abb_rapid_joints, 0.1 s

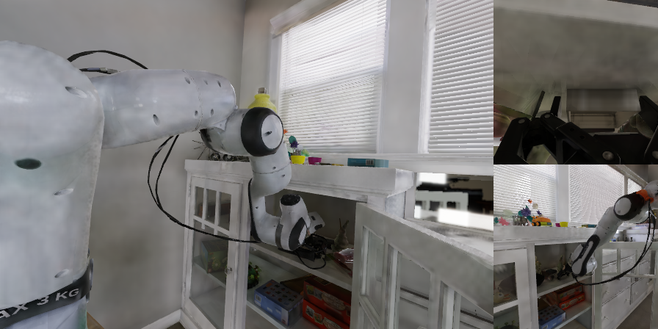R joints -13 69 4 -82 -9 193 1, 817 -121 12, 66 -6 -75, 7 100 -1, 88. Camera -65 -345 373, 84 55 0, 54 -84 6
MoveAbsJ [-13.2,68.6,3.9,-81.9,-9.1,192.8,0.7], vmax, fine, tool0;
g_MoveTo 88.2;

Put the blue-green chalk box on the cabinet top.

MoveAbsJ [-13.7,69.0,4.5,-81.3,-9.3,192.5,0.6], vmax, fine, tool0;
